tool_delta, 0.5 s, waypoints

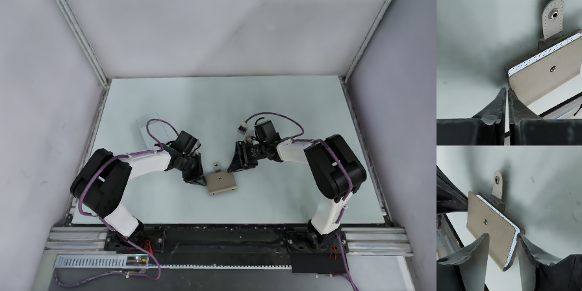R 35 906 431, -81 59 6, 57 74 36, 30. L -72 925 385, 47 88 11, 88 -48 6, 0. Camera 944, -2 86 51, 100 2 0

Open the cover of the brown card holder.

R499503501501497498499 L500500500500500500500
